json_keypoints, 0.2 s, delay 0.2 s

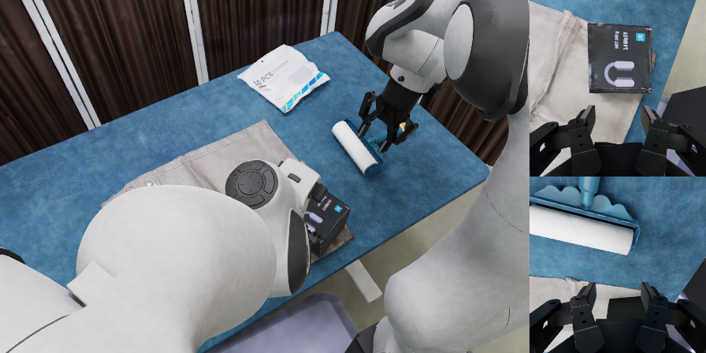R 404 -411 129, -8 40 -91, -97 -24 -2, 52. L 275 -129 147, 16 -33 -93, -89 -45 0, 52. Camera -53 94 903, 51 -25 -83, -44 -90 0
{"right": {"points": [414.1, -458.7, 239.0, 439.2, -402.1, 130.1, 369.5, -419.4, 128.7]}, "left": {"points": [254.9, -89.5, 258.2, 242.6, -145.0, 146.6, 306.7, -112.5, 146.5]}}

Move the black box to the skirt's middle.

{"right": {"points": [394.1, -407.3, 264.4, 414.3, -352.0, 153.8, 345.9, -374.8, 153.4]}, "left": {"points": [255.0, -89.6, 258.4, 242.5, -145.2, 146.7, 307.1, -112.5, 146.7]}}
